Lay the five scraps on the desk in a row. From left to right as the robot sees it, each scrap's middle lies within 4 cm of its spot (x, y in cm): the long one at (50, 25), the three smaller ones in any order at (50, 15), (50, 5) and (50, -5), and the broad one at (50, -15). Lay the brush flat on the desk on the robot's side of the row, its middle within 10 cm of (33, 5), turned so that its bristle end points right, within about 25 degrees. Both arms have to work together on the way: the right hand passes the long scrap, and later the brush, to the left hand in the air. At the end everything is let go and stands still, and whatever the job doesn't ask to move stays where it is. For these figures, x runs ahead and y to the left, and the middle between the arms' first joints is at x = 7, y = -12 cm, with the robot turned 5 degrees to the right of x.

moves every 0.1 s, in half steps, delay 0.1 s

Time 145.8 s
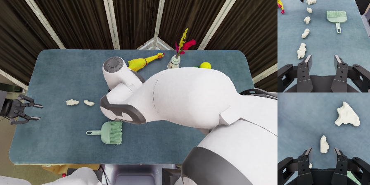C568 R479688320501600501562501422045e541555249 L384675294570572500501500400046e415550248

R501390485
R500440487
R498482487
R497508489493498501500
R497514489492498502500
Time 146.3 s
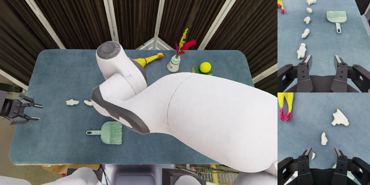C568 R480670320501600503562501422045e544548238 L384675294570572500501500400046e415550248

R494510494495498502500
R492504498
R493500501
R492498502
R495496504
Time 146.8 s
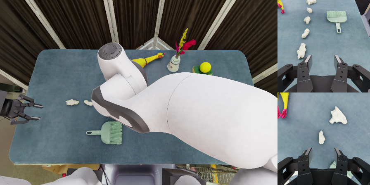C568 R480672318501600500563499422045e544549238 L384675294570572500501500400046e415550248

R496496507
R497498505
R498500504
hold
hold
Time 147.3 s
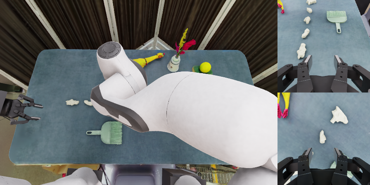C568 R479671318501600500563500422045e544549239 L384675294570572500501500400046e415550248

hold
hold
hold
hold
hold
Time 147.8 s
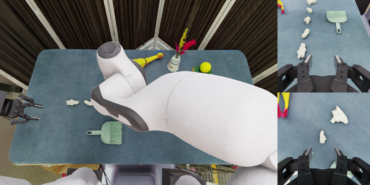C568 R479672318501600500563499422045e544549239 L384675294570572500501500400046e415550248

hold
hold
hold
hold
hold
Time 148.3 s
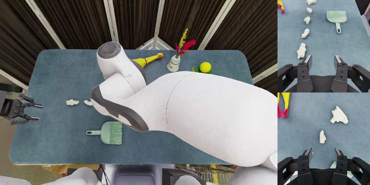C568 R479672318501600500563500422045e544549239 L384675294570572500501500400046e415550248

hold
hold
hold
hold
hold
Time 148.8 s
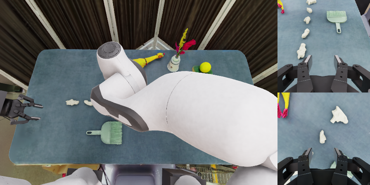C568 R479672318501600500563500422045e544549239 L384675294570572500501500400046e415550248

done
